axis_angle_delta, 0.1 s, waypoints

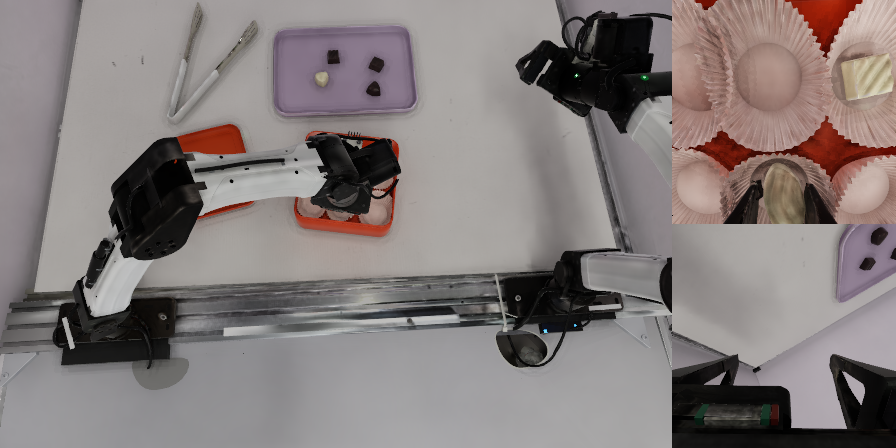R 351 -371 184, 67 13 -73, 29 86 42, 90. L 207 -21 36, 27 -8 -96, -25 -97 1, 25. Camera -151 18 890, 34 -2 -94, -6 -100 0

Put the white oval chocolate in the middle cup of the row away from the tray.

right position: 0.0 0.0 0.0
left position: -0.6 0.1 -0.6; rotation: 0.09 0.92 -0.39 1.2; gripper: 3.4
